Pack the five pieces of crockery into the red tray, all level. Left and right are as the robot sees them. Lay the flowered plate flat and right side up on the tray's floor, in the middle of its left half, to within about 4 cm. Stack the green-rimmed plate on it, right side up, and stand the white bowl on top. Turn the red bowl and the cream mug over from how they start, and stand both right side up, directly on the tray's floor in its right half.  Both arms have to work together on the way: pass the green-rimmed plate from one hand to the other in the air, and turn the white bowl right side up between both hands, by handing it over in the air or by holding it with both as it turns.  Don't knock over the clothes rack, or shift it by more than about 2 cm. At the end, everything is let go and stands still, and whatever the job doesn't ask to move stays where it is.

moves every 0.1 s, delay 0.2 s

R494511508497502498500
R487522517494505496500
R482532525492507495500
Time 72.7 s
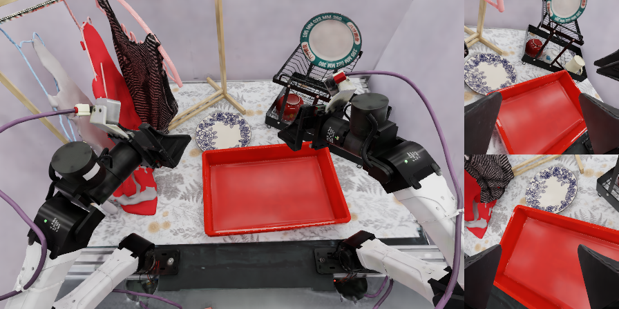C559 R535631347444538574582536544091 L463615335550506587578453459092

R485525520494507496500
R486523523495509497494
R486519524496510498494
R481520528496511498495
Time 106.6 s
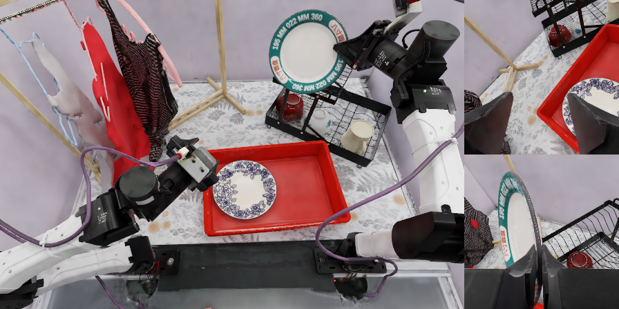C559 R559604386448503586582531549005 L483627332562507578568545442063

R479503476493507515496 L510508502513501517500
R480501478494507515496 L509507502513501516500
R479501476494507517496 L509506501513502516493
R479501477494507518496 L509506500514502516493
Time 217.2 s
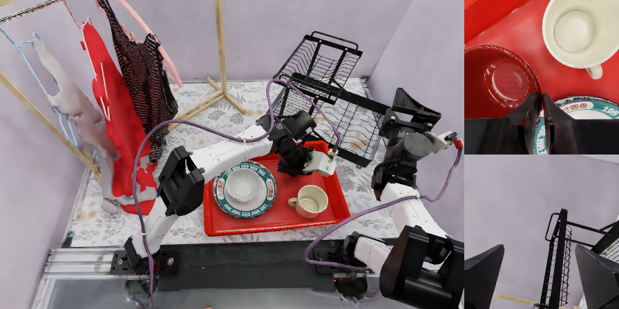C559 R610637374545485588519598507085 L547684344556582486461510408007

L496528500
L497521501
L497512501
L496507500
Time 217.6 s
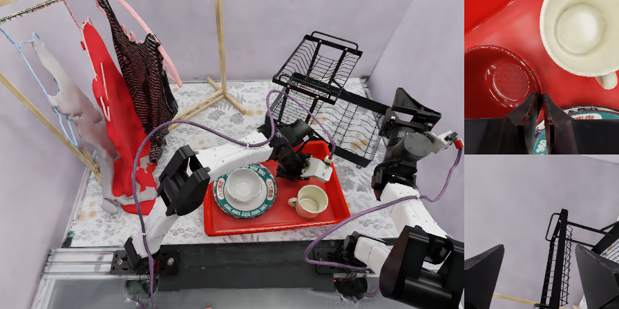C559 R610637374545484588519598508085 L547693344556582486462510408007

L494506499500502502516
L492506498500502502516
L492506497500501503514
L490507496499501504500
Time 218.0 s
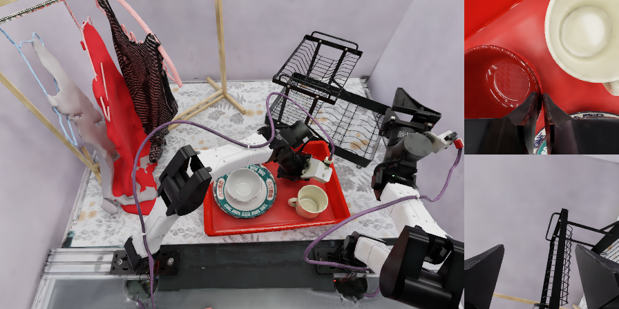C559 R610637374544484588519598508085 L548694345558581487462513409013

L488507495498501504500
L489505495498500504500
L491504496498500504500
L493488496
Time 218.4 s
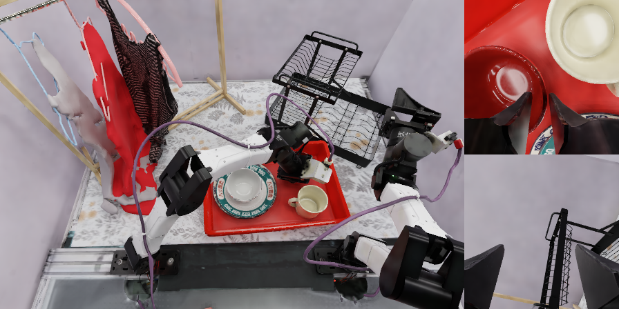C559 R610637374544485588519598508085 L548695345557581487460514409021

L494474496
L494461496
L495449496
L487443494501500497500
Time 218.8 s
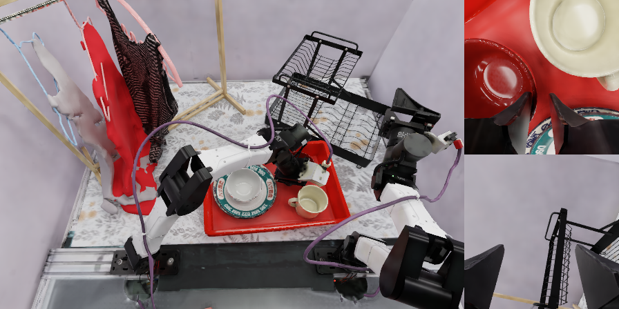C559 R610637374544485588519598507085 L545696343553583485460510409021

L480439493502499497500
L479445493502500496500
L474450491502499496500
L467460491502498497500
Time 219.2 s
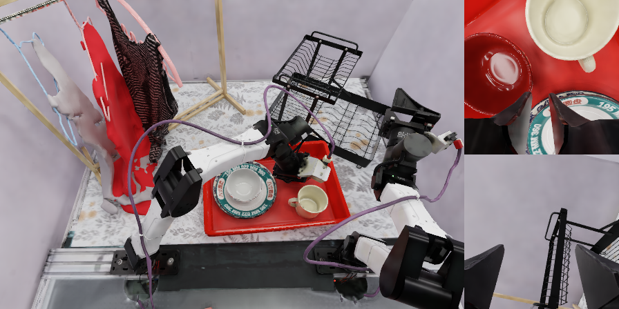C559 R610637374544485588519598507085 L542684341553583485459510409021

L464470491500497498500
L461473492501495497511
L461475493503494495511
L458477491504493494508
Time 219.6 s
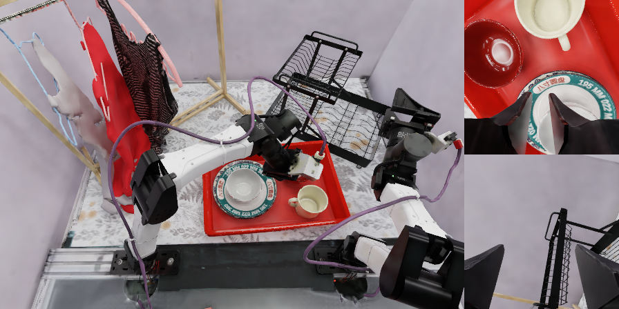C559 R610637374544485588519598507085 L533674338555582487460512409022

L472479497504494493500
L475477500505493492507
L474479501505492492508
L465484496504491493506
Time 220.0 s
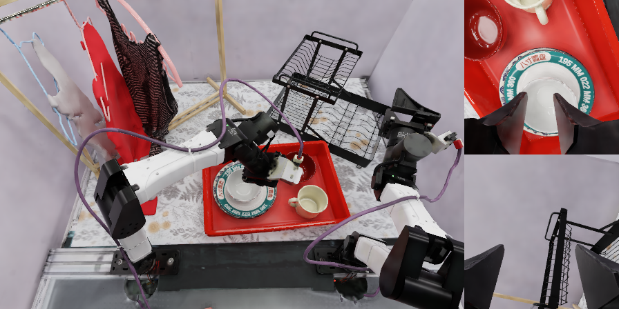C559 R610637374544485588519598507085 L520668333558581491464516408033

L473483498504492493500
L474479499505492492508
L473480499504491492508
L465484496503490493506
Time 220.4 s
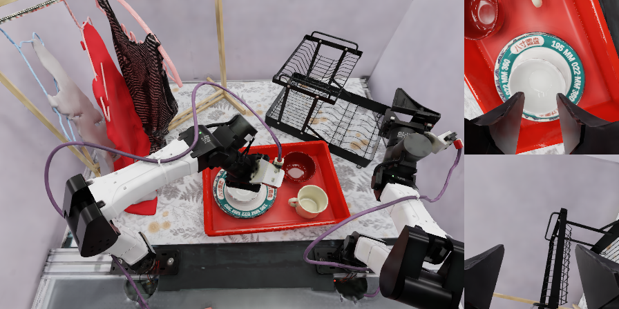C559 R610637374544485588519598507085 L509664330562578497469521407041

L472485498503491494500
L472483497503492494508
L470486496502492495508
L461489493501491496506
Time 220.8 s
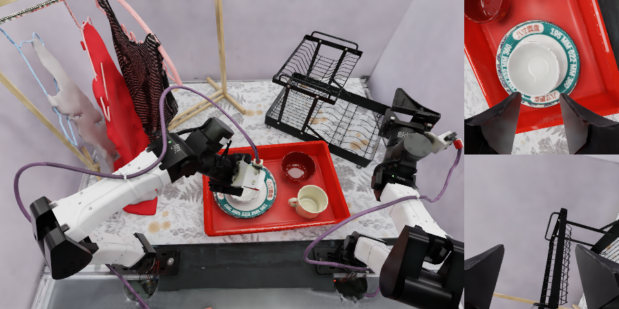C559 R610637374544485588519598507085 L500660328566575503475526407047

L469491494501492496500
L468489491501493496508
L468491490500494496508
L463492490500493497506
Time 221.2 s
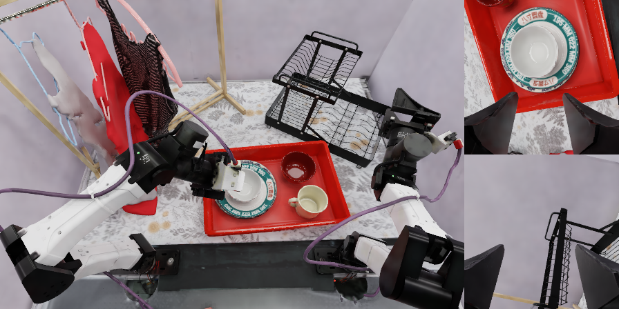C559 R610637374544485588519598507085 L490655326569572512484531406055

L470492489500495497500
L475493488500497496508
L480496490498499497508
L481499492497498498506
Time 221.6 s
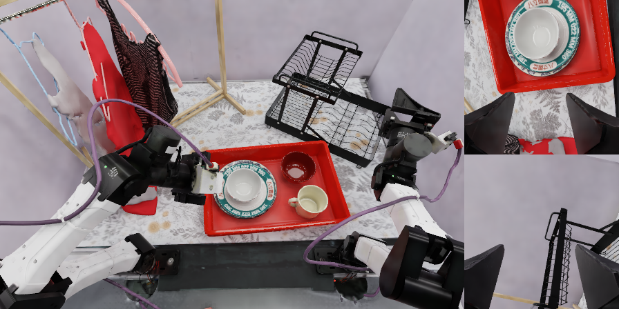C559 R610637374544485588519598507085 L479652323570568520492535407062

L485498492498499498500
L489497492
L491497493499501497500
L493498494498501497500
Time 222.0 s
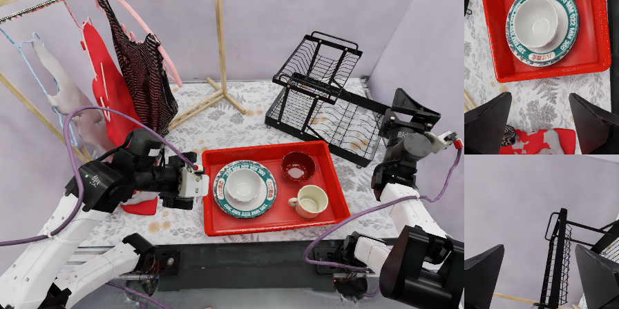C559 R610637374544485588519598507085 L472651322570567523496536407069

L494497495498501497500
L495497494498501497500
L495497495
L498496496
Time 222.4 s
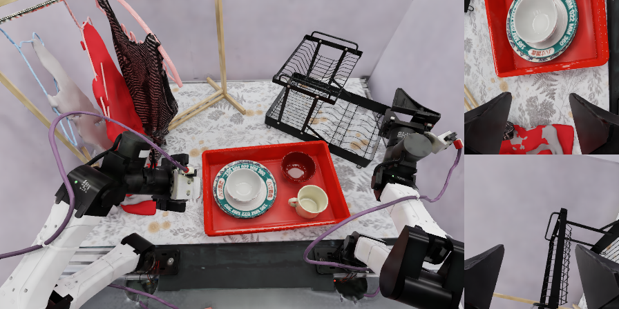C559 R610637374544485588519598507085 L469650321571567524498536407069

L500496496
L503496497
L503496499
L503495500
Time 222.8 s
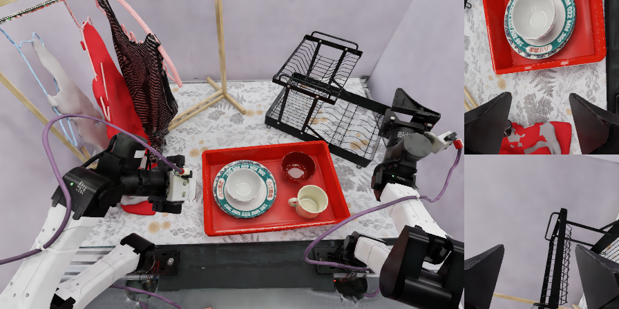C559 R610637374544485588519598507085 L467650320571567523498535407069

L503495500
L503495500
L503496500
L502496501
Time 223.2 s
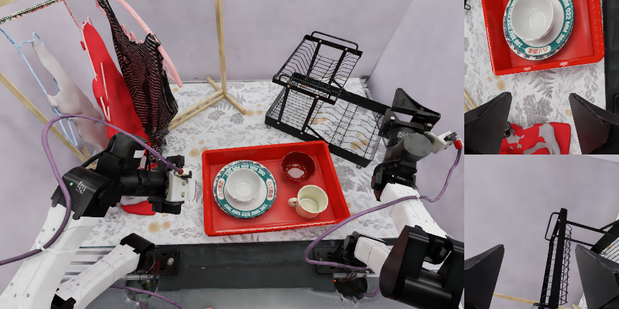C559 R610637374544485588519598507085 L467650319572566523497535406069

L501496501
L501497501
hold
hold
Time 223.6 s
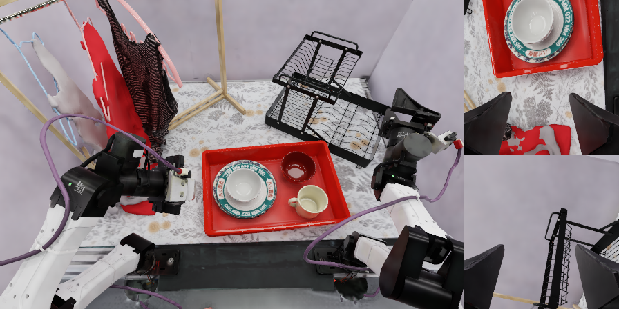C559 R610637374544485588519598507085 L468649319573565522497535406069

hold
hold
hold
hold
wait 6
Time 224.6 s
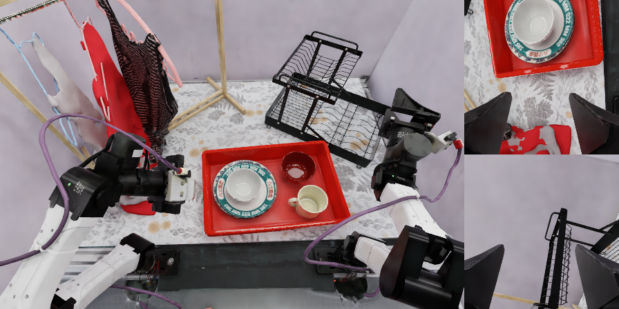C559 R610637374544485588519598507085 L468649319573565522497535406069

hold
